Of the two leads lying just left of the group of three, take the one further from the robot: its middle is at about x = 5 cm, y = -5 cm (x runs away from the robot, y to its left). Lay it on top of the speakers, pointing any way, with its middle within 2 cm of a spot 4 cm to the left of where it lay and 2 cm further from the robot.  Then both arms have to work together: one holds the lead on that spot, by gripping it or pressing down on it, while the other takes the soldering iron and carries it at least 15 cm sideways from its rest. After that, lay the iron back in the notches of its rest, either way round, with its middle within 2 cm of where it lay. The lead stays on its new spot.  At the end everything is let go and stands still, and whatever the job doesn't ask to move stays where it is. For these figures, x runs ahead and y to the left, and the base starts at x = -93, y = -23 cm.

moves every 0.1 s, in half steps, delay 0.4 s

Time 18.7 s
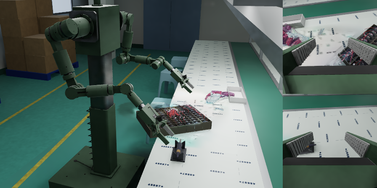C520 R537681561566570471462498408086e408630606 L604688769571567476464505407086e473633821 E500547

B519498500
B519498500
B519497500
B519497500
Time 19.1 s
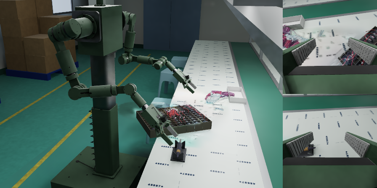C520 R542681559566570471462498408086e412630604 L608688767571567476464505407086e478633819 E500547

B519497500
B519498500
B519498500
B519498500
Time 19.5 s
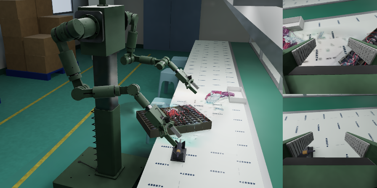C520 R546681557566570471462498408086e416630602 L613688765571567476464505407086e482633817 E500547

B519498500
B519498500
B519498500
B519498500
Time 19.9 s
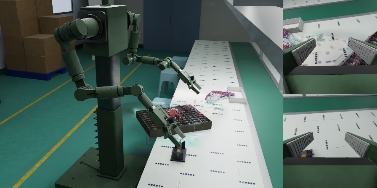C520 R551681555566570471462498408086e421630600 L617688763571567476464505407086e486633815 E500547

B519498500
B519498500
B519498500
B519498500
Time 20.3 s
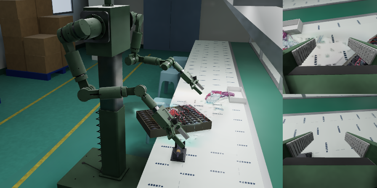C520 R555681553566570471462498408086e425630598 L621688761571567476464505407086e491633813 E500547

B519498500
B519498500
B519498500
B520498500
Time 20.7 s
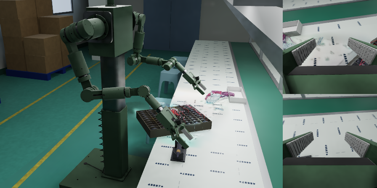C520 R559681551566570471462498408086e430630596 L626688759571567476464505407086e495633811 E500547

B515498500
B510498500
B505498500
hold
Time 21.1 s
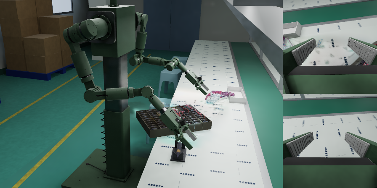C520 R564681549566570471462498408086e434630594 L630688757571567476464505407086e500633809 E500547

hold
hold
L496508489501502504500e505500496
L481528456504510511500e521500483
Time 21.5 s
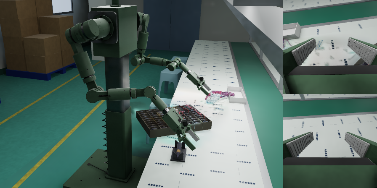C520 R566681548566570471462498408086e437630593 L633688756571567476464505407086e503633807 E500547

L461546414510522520500e539500468
L438554382515532529500e558496455
L417550367519542533500e571490445
L398538367526552535500e579482438
L388522384532558533500e581474433
L388504412532562528500e578466434
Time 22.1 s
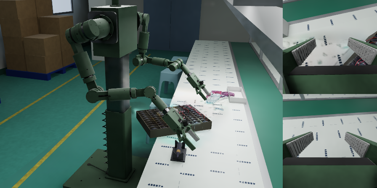C520 R566681548566570471462498408086e437630593 L625697742559576473453505412086e509633803 E500547

L396488445535562525500e573460438
L414476477536556521500e566458443
L437470498530548517500e552460452
L458472507523536510500e538468464
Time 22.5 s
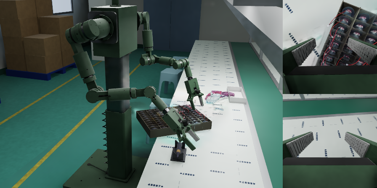C520 R566681548566570471462498408086e437630593 L604705719528592474424505435086e523629791 E500547

L481482507515520505500e522480479
L496494501505508502500e509492490
hold
hold
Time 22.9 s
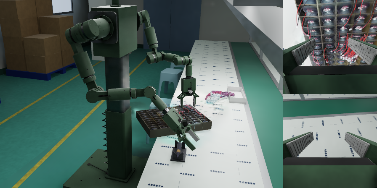C520 R566681548566570471462498408086e437630593 L582701713502600496402501478086e538621778 E500547

hold
hold
L494508496497494499460
L490516491495490498460
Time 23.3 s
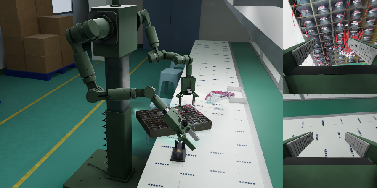C520 R566681548566570471462498408086e437630593 L581699714500600500401500484086e540618776 E500547

L489518489496492500460
L490516491496492500464
L491514493496492500483
L492512495497492499500
L493510494497494499500
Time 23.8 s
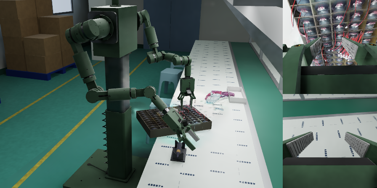C520 R566681548566570471462498408086e436630593 L580701712501600498402500480048e538620777 E500547

L496506495
L497506497498496501500
L497510497498494501500
L495510498497496499500
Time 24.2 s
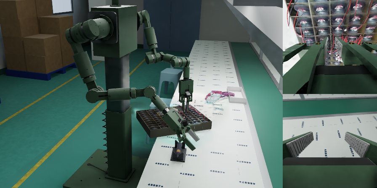C520 R566681548566570471462498408086e436630593 L578704710502600495403501475019e535622777 E500547

L497508497497496499500
L497508499
L497508499
L498508501
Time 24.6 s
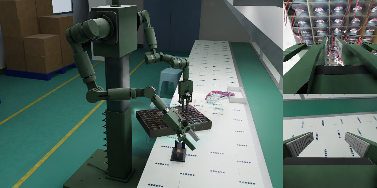C520 R566681548566570471462498408086e436630593 L577706709502600493404500472019e534622777 E500547

L498506501
L500506500
L499506498
L499504498
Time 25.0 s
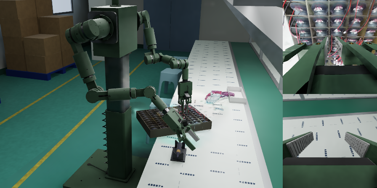C520 R566681548566570471462498408086e436630593 L577707709503600492404500471019e533623778 E500547

L500504500
L500504500
L500504500
L500506500
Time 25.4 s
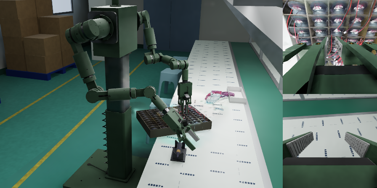C520 R566681548566570471462498408086e436630593 L577708709502600492404500471019e533623778 E500547

L498506501
L499504503
L500504500
L500506500
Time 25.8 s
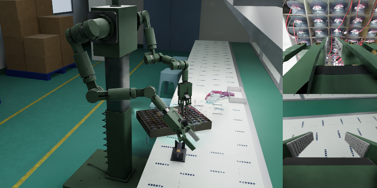C520 R566681548566570471462498408086e436630593 L577709709503600492404500470019e533623778 E500547

L500506500
hold
hold
hold
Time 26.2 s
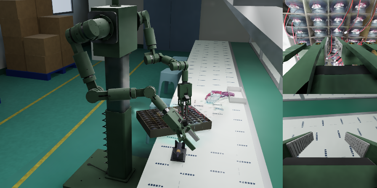C520 R566681548566570471462498408086e436630593 L577710709503600492404500470019e533623778 E500547

hold
L500500500500500500495
L500500500500500500495
L500500500500500500495
L500500500500500500495
L500500500500500500495
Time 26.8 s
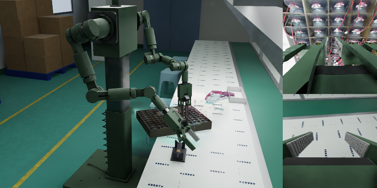C520 R566681548566570471462498408086e436630593 L577711709503600492404500470019e533623778 E500547

L500500500500500500495
L500500500500500500495
L500500500500500500495
hold
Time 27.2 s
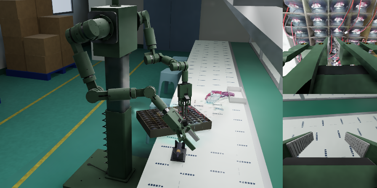C520 R566681548566570471462498408086e436630593 L577711709503600492404500470010e533623778 E500547

hold
hold
hold
L500492500500500500507
